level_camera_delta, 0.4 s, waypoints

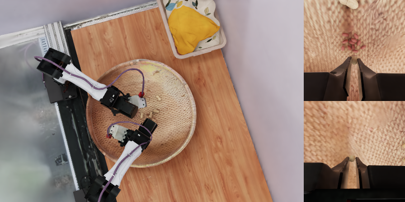R -56 1428 40, -33 94 12, 33 0 94, 12. L -125 1440 193, 25 97 3, 17 -1 -99, 12. Camera 1493, 2 99 16, 100 -2 0

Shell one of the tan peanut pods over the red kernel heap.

R495527493500500505496 L493503505495491533496
